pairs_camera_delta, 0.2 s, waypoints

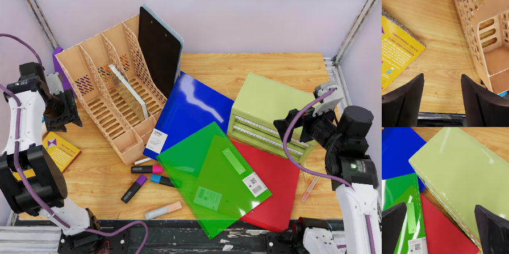R 273 -26 831, -40 -58 71, 92 -27 29, 91. L -371 -9 957, 6 15 99, 95 -32 -1, 48. Camera 972, -1 -51 -86

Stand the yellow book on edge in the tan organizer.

R: rotation rx=+0.1 ry=+0.0 rz=+0.0 | L: position x=-50 y=-24 z=+19 rotation rx=+3.5 ry=+0.3 rz=+5.4 grip=-1
